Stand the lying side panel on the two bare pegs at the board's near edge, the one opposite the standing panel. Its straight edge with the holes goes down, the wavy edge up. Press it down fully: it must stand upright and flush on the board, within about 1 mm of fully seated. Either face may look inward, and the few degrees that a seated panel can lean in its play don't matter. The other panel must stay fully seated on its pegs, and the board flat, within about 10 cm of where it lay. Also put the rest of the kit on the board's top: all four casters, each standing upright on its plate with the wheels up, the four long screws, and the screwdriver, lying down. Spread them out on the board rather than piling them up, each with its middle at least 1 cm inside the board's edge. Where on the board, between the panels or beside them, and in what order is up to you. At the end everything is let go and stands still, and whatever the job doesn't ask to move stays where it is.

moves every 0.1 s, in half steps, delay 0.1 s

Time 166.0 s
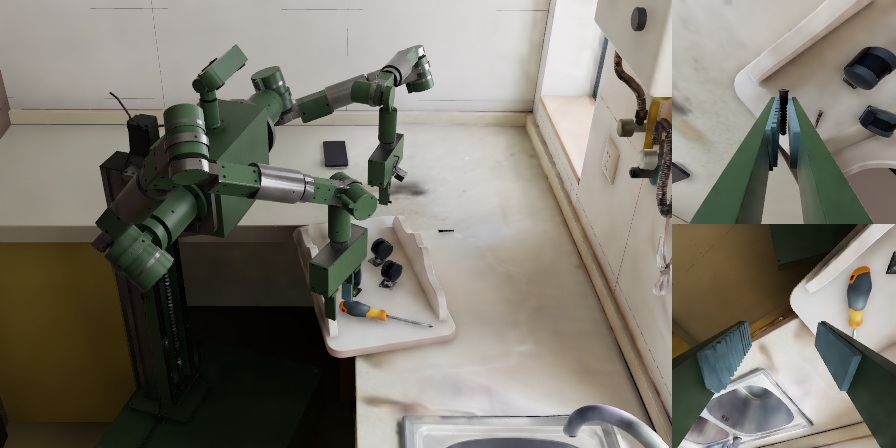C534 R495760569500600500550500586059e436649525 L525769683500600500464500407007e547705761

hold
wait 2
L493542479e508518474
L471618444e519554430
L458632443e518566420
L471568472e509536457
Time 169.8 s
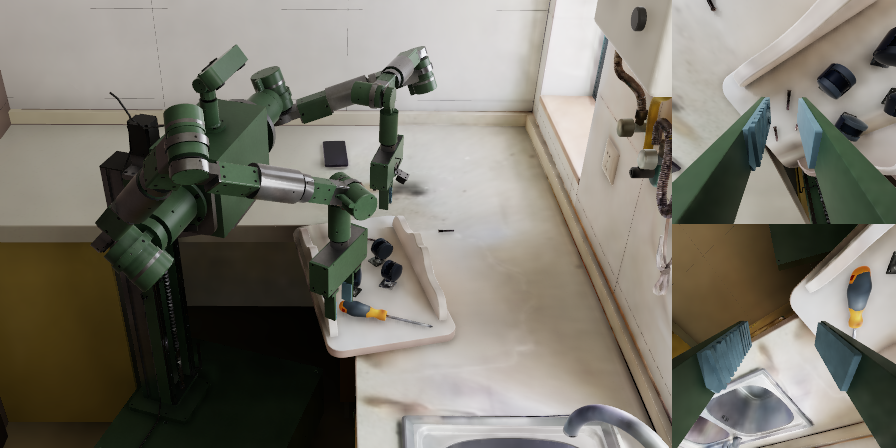C534 R495760569500600500550500586059e436649525 L525762674500600500469500405024e548701752

L501486502
hold
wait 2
L551536502496486501500e506524523
L668626530495454504500e511580577
L748714598501434502500e507620614
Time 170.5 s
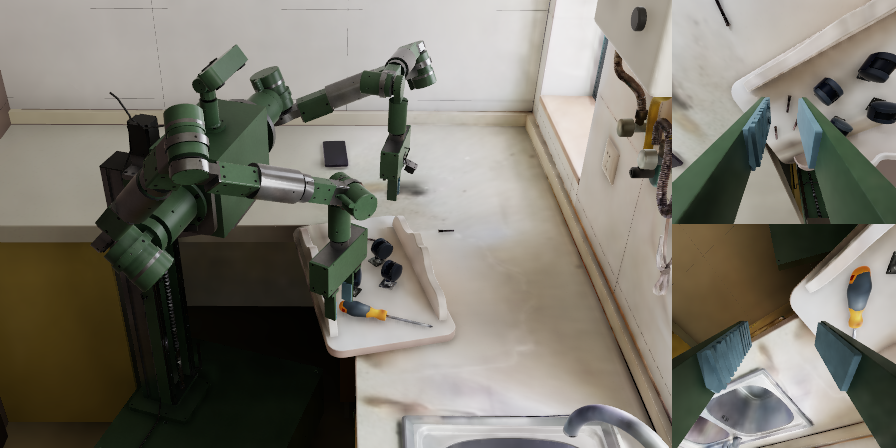C534 R495760569500600500550500586059e436649525 L536763675499600498479498402024e547701756

L649646585502458499500e500578576
L578598575506476498500e495546548
L545554540504488499500e497524522
L515522520
hold
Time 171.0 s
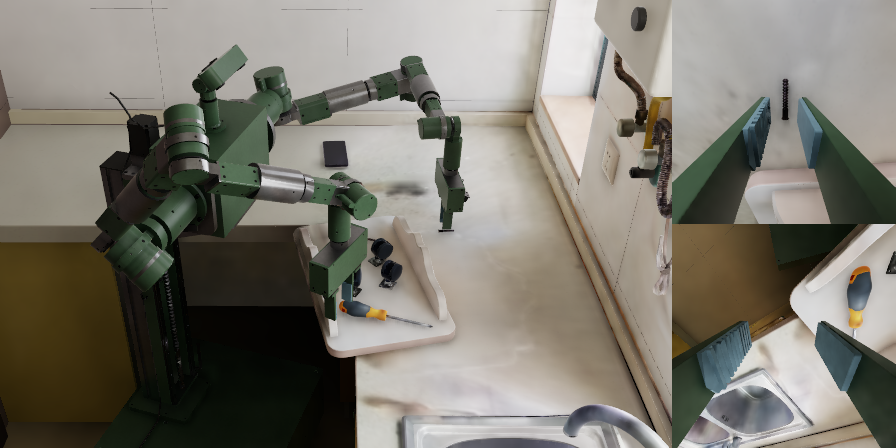C534 R495760569500600500550500586059e436649525 L567793692500600501509501400024e547717772

hold
hold
L500508500
L500514500
L500516500
L500516500
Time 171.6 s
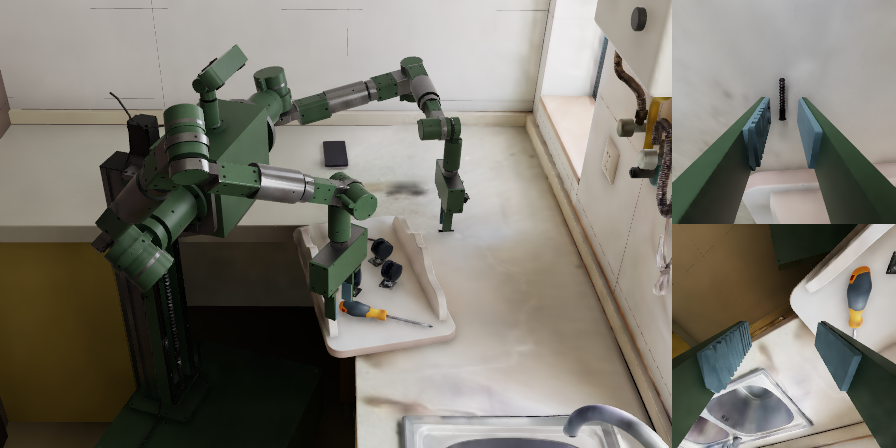C534 R495760569500600500550500586059e436649525 L567794692500600501508501400024e547718772

L500514500500498500500
L500514500
L500514500
L500512500
L500506500500500500476
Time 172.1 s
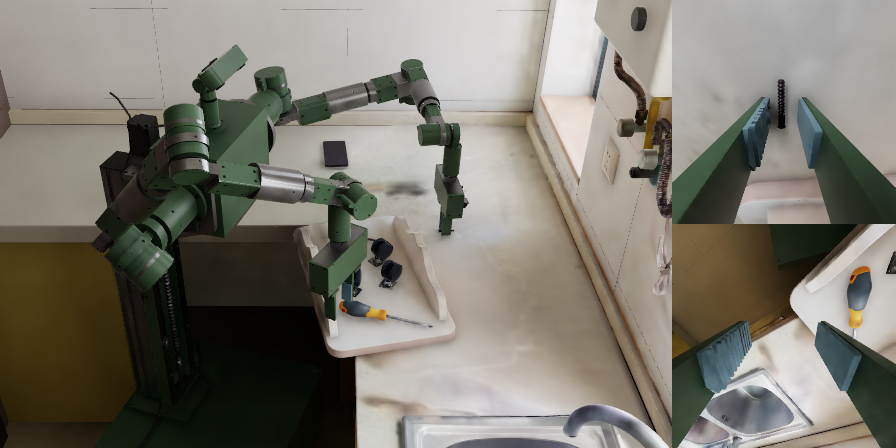C534 R495760569500600500550500586059e436649525 L567798691500600501509501400024e547720771

L500500500500500500476
L502500499500500500491
L502500499500500500494
L500500500500500500494
L500500500500500500494
L500490500
L500480500
L500476500
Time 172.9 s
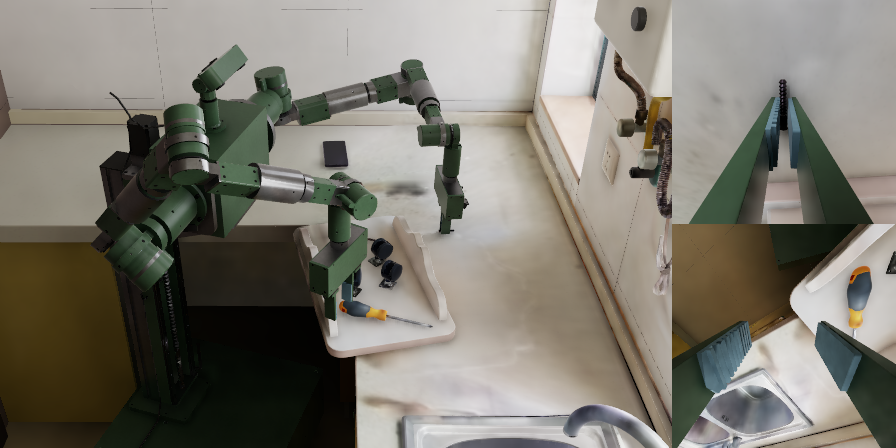C534 R495760569500600500550500586059e436649525 L566798692500600501509501400007e547719771

L500476500
L500486500
L502496499
hold
hold
